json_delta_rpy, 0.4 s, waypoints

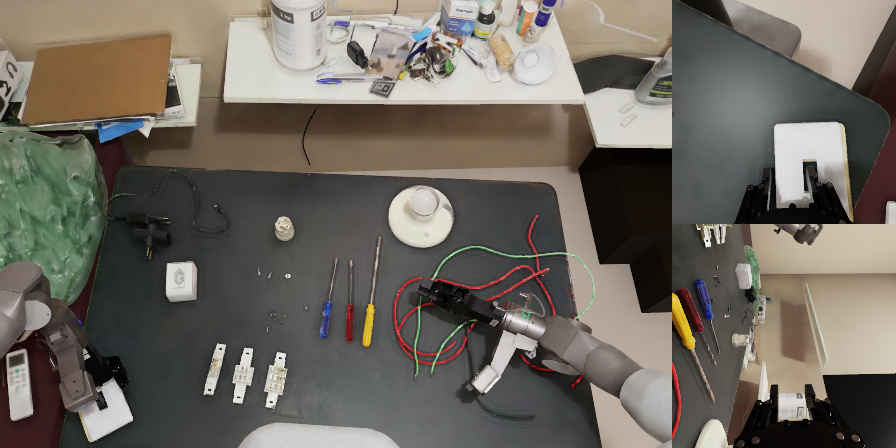R 397 -189 159, 42 91 0, 0 0 100, 29. L 250 393 22, -45 -24 -86, -46 89 0, 40. Camera 48 -16 1198, 42 -1 -91, -2 -100 0

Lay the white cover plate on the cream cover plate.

{"right": {"position": {"x": -0.1, "y": 0.1, "z": -0.1}, "rotation": {"roll": -0.1, "pitch": 0.0, "yaw": 0.0}, "grip": 0.43}, "left": {"position": {"x": -0.6, "y": 0.2, "z": 58.0}, "rotation": {"roll": 0.0, "pitch": 0.2, "yaw": 0.1}, "grip": 0.56}}
